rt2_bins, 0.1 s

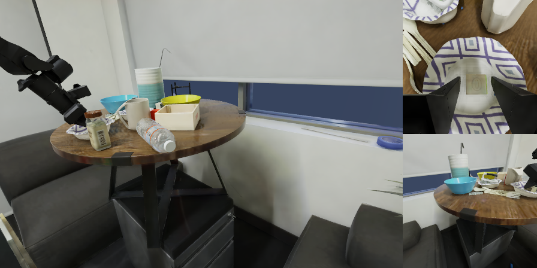R 363 68 36, 53 -17 -83, -30 -95 1, 47. Camera 76 -619 230, 74 56 -36, 59 -81 -5

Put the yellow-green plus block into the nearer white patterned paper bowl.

0 121 129 143 128 129 129 95
